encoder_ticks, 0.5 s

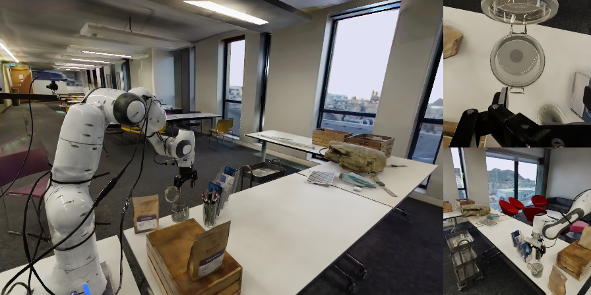R joints 4 16 22 -120 -7 136 109, 521 253 174, -1 2 -100, 98 21 0, 87. Camera 14 -739 717, 58 77 -26, 80 -59 3
2094,2233,2298,679,1970,3594,3285,87

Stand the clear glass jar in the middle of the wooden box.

2125,2280,2280,704,1929,3611,3348,88
